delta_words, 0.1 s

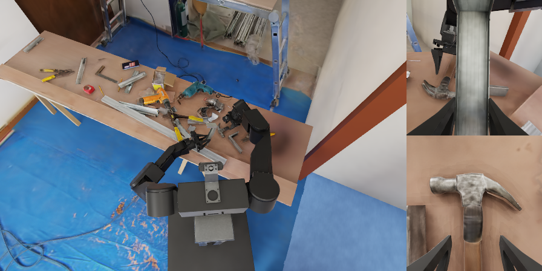R 177 1299 762, -38 91 -18, -45 -1 89, 54. L 27 1211 618, 91 3 41, 40 -22 -89, 35. Camera 1334, 0 88 47, 100 0 0

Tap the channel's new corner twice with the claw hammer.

R right 2 down 15 near 2 tipnear 1 cw 1 open 1 L right 0 close 35
